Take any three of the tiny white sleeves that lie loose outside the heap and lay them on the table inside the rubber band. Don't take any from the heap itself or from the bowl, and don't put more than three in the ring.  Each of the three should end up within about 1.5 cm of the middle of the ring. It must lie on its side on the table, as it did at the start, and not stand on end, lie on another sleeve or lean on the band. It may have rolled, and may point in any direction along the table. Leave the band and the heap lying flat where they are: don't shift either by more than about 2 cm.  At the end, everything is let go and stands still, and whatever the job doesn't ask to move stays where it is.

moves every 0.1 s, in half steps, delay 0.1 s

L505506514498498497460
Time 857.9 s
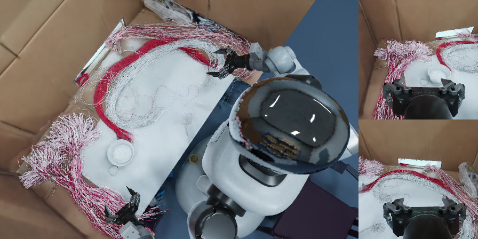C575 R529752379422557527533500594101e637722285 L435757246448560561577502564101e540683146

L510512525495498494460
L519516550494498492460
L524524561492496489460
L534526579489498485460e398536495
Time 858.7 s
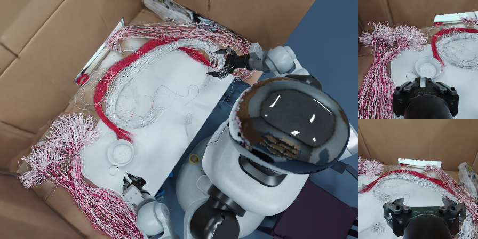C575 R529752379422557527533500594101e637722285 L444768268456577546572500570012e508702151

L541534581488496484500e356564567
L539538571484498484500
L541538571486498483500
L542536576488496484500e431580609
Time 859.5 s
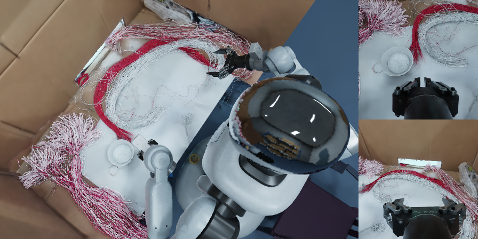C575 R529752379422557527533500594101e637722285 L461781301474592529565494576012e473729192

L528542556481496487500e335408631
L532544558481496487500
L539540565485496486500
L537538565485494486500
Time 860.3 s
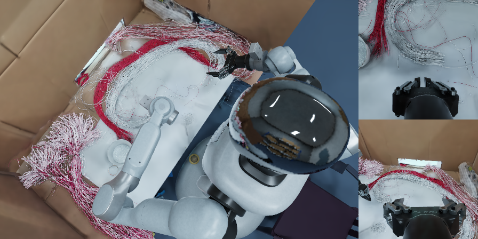C575 R529752379422557527533500594101e637722285 L478796328495600507558498581012e447716239

L527526547490494490500e509488575
L515516531493496493500e495472555
L502512520496498498500
L503508508
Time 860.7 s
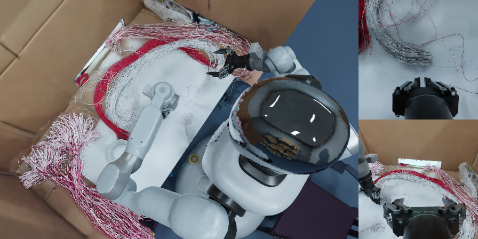C575 R529752379422557527533500594101e637722285 L482800335500600501556499583012e448715251

L502504503e495490511
L503502500e496490508
hold
hold
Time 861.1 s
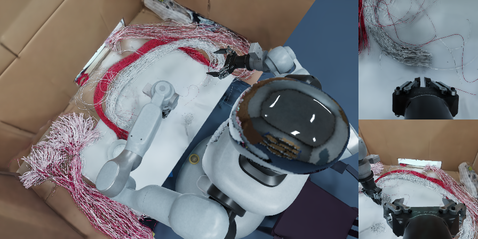C575 R529752379422557527533500594101e637722285 L483800335500600501556499583012e448714253

hold
L500504503
L496508505
L495508506498504501500e487468519
L495510506e483460524
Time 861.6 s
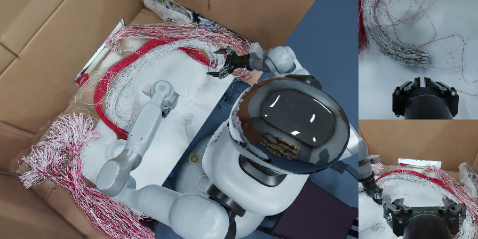C575 R529752379422557527533500594101e637722285 L483801336501600501556499583012e448713254

L492504506
L496508501500502500500
L499508506
L496510505500504500500e493480515
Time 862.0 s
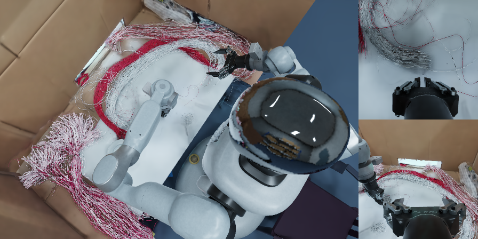C575 R529752379422557527533500594101e637722285 L482803337500600501558499582012e446709257

L496510505e494478516
L492508506498504501500
L496510505500506500500
L498506504
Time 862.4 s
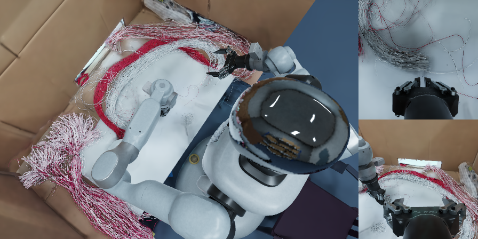C575 R529752379422557527533500594101e637722285 L482805339501600501560499580012e446707259

L497506500
L499508498
L499510498
L502510499e500494507
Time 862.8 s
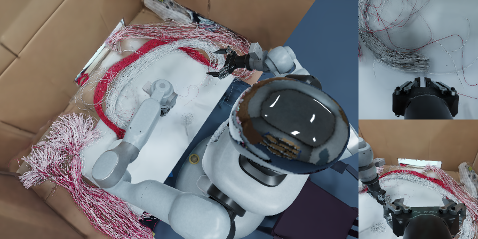C575 R529752379422557527533500594101e637722285 L481806339500600501561499579012e446707259

L502508499e500494507
L500506500
L500506500
L503506500
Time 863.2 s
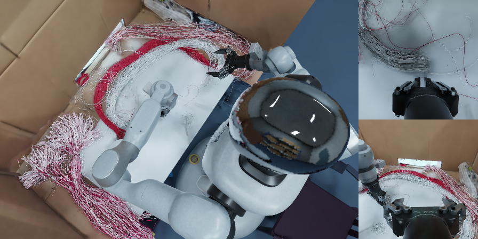C575 R529752379422557527533500594101e637722285 L481807339500600501561499579012e446706259

L503508500
L502508499
L502508499
L500500500
